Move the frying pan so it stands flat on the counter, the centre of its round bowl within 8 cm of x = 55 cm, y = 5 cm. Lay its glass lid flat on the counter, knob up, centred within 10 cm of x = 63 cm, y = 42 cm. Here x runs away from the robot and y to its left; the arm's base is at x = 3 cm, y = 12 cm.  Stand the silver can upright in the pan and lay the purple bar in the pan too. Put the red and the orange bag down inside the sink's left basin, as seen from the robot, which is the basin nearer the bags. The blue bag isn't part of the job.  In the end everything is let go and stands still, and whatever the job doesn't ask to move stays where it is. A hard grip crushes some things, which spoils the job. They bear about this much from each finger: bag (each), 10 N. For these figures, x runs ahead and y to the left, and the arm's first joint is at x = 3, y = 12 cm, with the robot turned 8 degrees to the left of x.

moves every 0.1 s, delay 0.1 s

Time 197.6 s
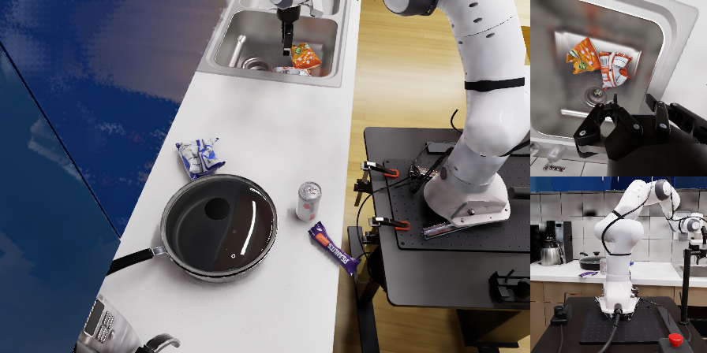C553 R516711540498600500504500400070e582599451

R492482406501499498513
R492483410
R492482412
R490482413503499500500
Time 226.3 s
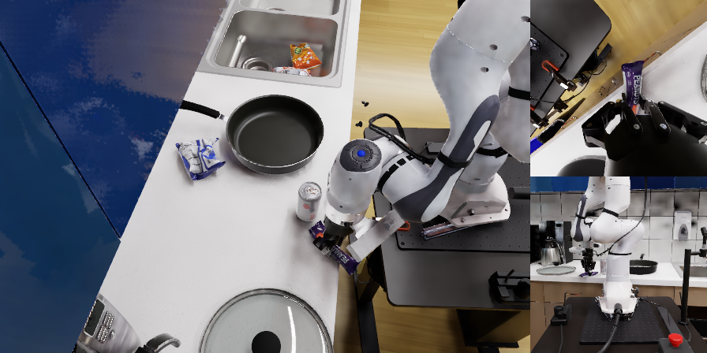C553 R541722361500600500425500434032e609571396

R502500501500500499468
R503500501500500499468
R503500501
R503500501
R503500501
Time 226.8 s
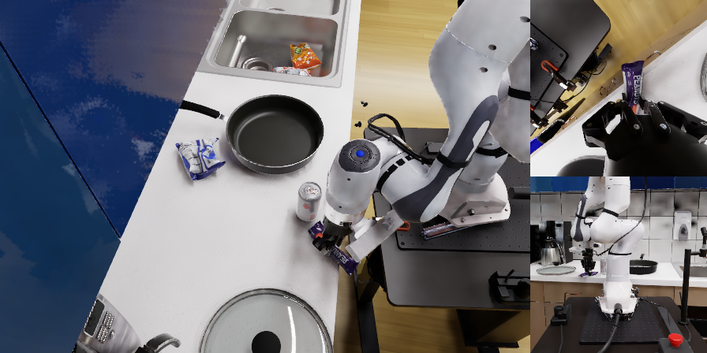C553 R540722361500600500425500434032e609571396

R502500500
R502500500
R502500500
hold
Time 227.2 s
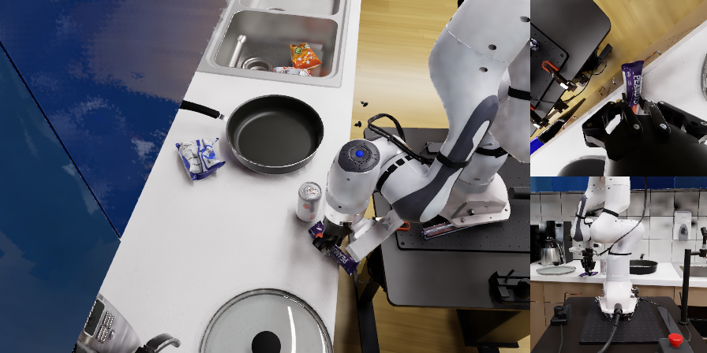C553 R541722361500600500424501434032e609571396

hold
hold
hold
R501485500
R501471500
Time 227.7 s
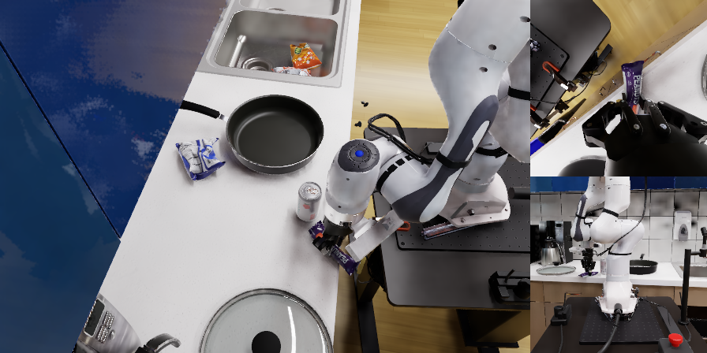C553 R541722362501600500424501435032e609571397

R500451500
R496433499
R495421499500499504490
R496416499500499504490
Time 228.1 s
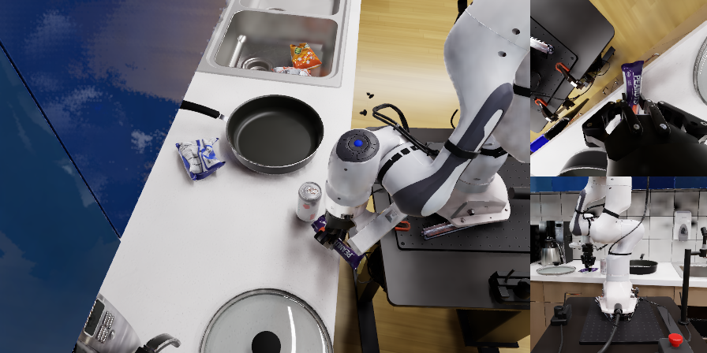C553 R542713362504600501425504435032e618569399

R495419509499498504490
R493424519499498504490
R485445541499495503490
R478463561499492503490
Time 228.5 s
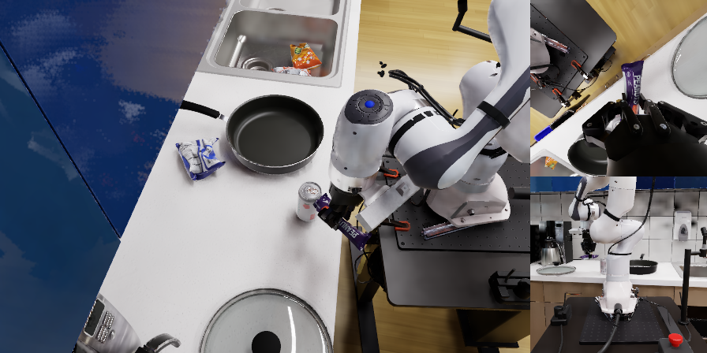C553 R541692364503600502426503433032e635568404

R473483577499491502490
R470495584500490502490
R470502586501489502490
R470505584501489502490
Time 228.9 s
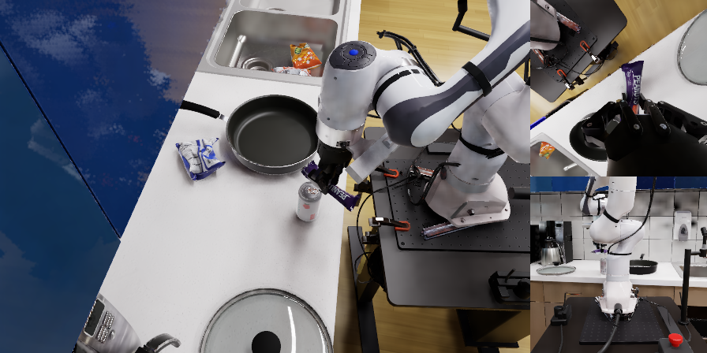C553 R535686384502600499432501427032e639569408

R468506582501489502490
R464506582502489503490
R461506583502489503490
R459507585503489503490
